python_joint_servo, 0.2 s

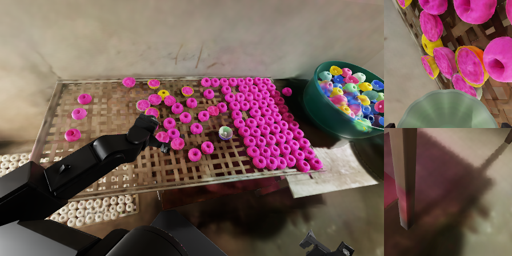R joints 9 11 -2 -103 0 -2 35, 515 -286 -17, 85 -12 -51, -4 -98 18, 99. L joints -39 -56 32 125 -19 -41 -37, 406 485 135, 75 35 -56, -60 2 -80, 63. Torso joints 107. Base. Camera 195 218 681, 48 22 -85, 60 -79 13
right.servo_j([0.164, 0.185, -0.033, -1.798, -0.006, -0.035, 0.619])
right.gripper.move(0.099)
left.servo_j([-0.684, -0.974, 0.556, 2.174, -0.337, -0.718, -0.646])
left.gripper.move(0.063)
torso.move(0.107)
base.move(0.000, 0.000, 0.000)

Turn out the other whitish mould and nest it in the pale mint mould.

left.servo_j([-0.506, -0.888, 0.464, 2.184, -0.165, -0.699, -0.810])
left.gripper.move(0.059)
